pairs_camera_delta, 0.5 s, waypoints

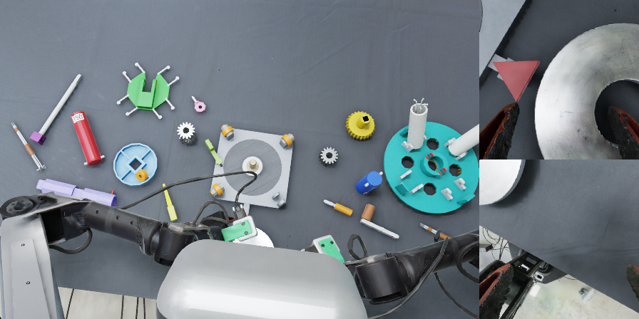R 167 258 887, -24 29 93, 93 -22 31, 83. L -9 175 978, 48 8 87, 31 92 -25, 65. Camera 1027, 0 -26 -96

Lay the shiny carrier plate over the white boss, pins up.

L: position x=+0 y=+0 z=+0 grip=-36
